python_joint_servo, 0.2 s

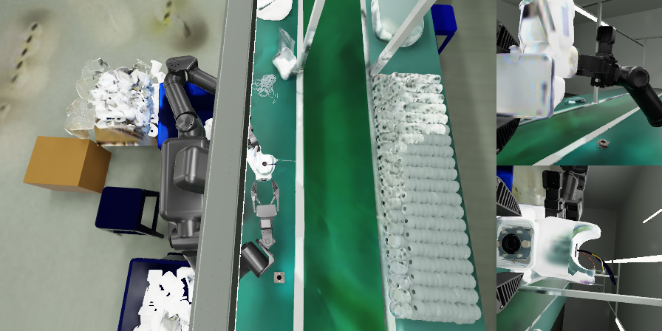R joints -12 -34 -4 -144 -56 42 51, 299 -21 769, -1 100 7, 100 0 10, 61. L joints 74 68 71 -144 -9 -34 -4, 281 118 727, 39 -92 -8, -5 6 -100, 64. Camera 221 -245 1792, 2 28 -96, 100 -6 0
right.servo_j([-0.211, -0.597, -0.067, -2.515, -0.984, 0.735, 0.898])
right.gripper.move(0.061)
left.servo_j([1.290, 1.194, 1.236, -2.513, -0.158, -0.588, -0.063])
left.gripper.move(0.064)

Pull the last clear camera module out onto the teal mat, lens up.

right.servo_j([-0.209, -0.596, -0.063, -2.516, -0.975, 0.727, 0.899])
right.gripper.move(0.021)
left.gripper.move(0.023)
